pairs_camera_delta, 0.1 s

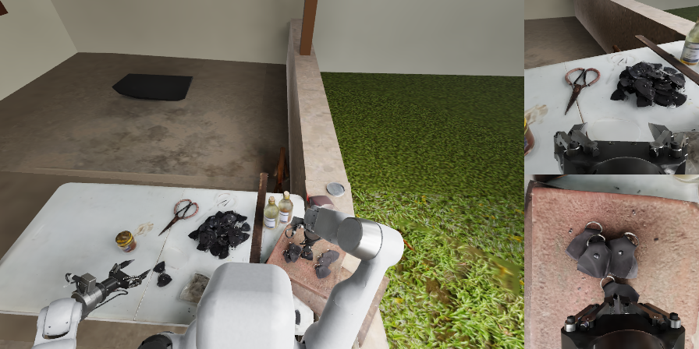R 207 370 1124, 1 70 72, 40 -66 64, 7. L -488 368 975, 35 -16 92, 90 32 -28, 88. Camera 1151, 0 -69 -72

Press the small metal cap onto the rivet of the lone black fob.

R: position x=-1 y=+3 z=+4 rotation rx=+0.0 ry=-0.1 rz=+0.1 grip=-4
